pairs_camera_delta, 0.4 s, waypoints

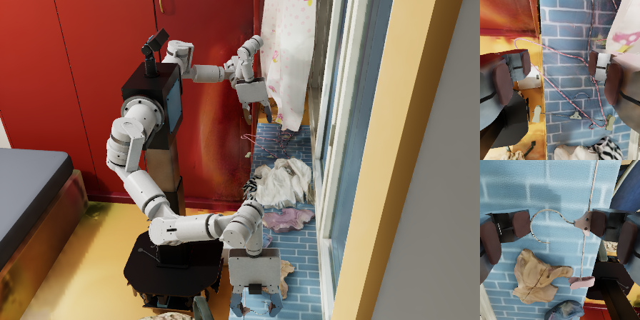R 56 507 1410, 5 83 56, -100 0 9, 77. L 110 -219 2355, 20 65 73, 97 -6 -22, 101. Camera 1276, 0 -83 -56

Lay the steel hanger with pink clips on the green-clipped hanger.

R: position x=+22 y=-135 z=+68 rotation rx=+0.3 ry=-7.4 rz=-17.3 grip=-4 | L: position x=+0 y=+0 z=+0
